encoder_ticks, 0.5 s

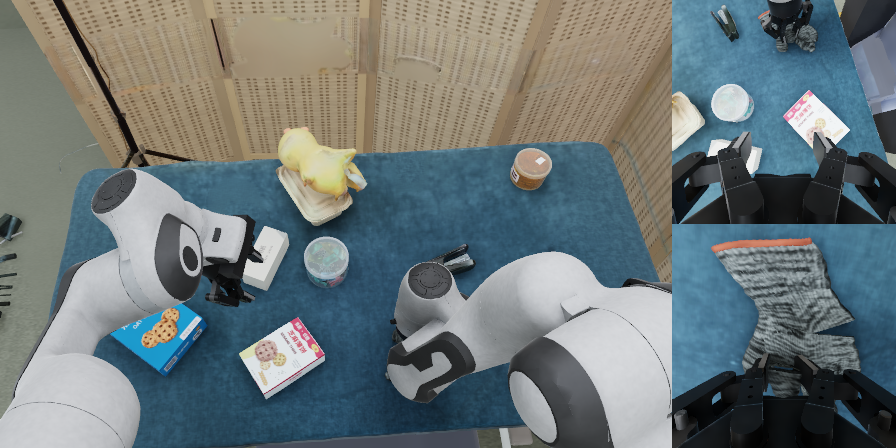R joints 10 10 14 -158 -12 168 66, 341 -80 34, 0 0 -100, -97 -25 0, 26. L joints -9 -32 15 -152 -17 121 68, 375 216 299, 6 -38 -92, -98 16 -12, 60. Camera -19 53 1181, 49 2 -87, 0 -100 -2
2164,2165,2203,248,1913,3957,2797,26,1942,1680,2217,317,1857,3430,2821,60

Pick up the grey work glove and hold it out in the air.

2161,2155,2207,241,1920,3957,2791,0,1942,1680,2217,317,1857,3430,2821,60
